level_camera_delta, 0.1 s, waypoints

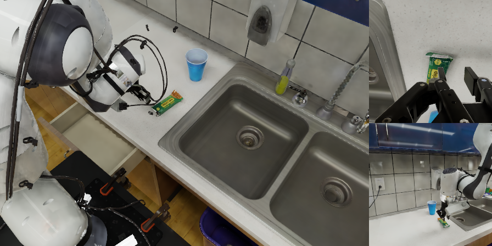R -146 815 663, 31 94 18, -76 13 64, 32. Camera 1098, 0 83 56, 100 0 0

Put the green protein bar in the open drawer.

R540491515505510508501
